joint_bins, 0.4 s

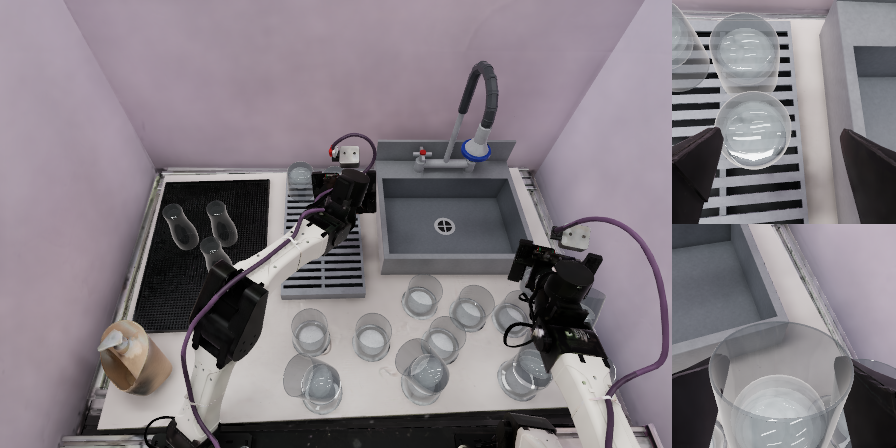R joints -8 55 36 0 15 -4, 324 -398 209, 87 -39 -29, -36 -92 15, 78. L joints -36 125 104 -7 -28 -20, 537 8 169, 91 -8 -41, -4 -99 9, 85. Camera -85 46 934, 57 -1 -82, 0 -100 1

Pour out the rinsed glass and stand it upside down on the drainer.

141 161 139 162 145 130 110 118 132 142 121 131 103 254
